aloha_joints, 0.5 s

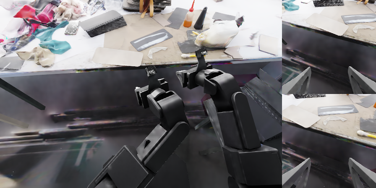R joints -5 13 3 -105 -19 16 52, 571 -172 138, 78 34 -52, 40 -92 0, 69. L joints 6 15 -46 90 -41 65 -69, 497 -1 138, 78 34 -53, 40 -92 0, 69. Torso joints 62. Base. Camera 221 22 553, 50 -1 -86, -2 -100 0
[0.101, 0.268, -0.801, 1.570, -0.715, 1.132, -1.201, 0.69, -0.091, 0.223, 0.058, -1.835, -0.338, 0.271, 0.899, 0.69, 0.062, 0.000, 0.000, 0.000]

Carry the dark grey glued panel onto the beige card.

[0.101, 0.268, -0.801, 1.570, -0.715, 1.132, -1.201, 0.70, -0.091, 0.223, 0.058, -1.835, -0.338, 0.271, 0.899, 0.71, 0.062, 0.023, -0.008, 0.009]
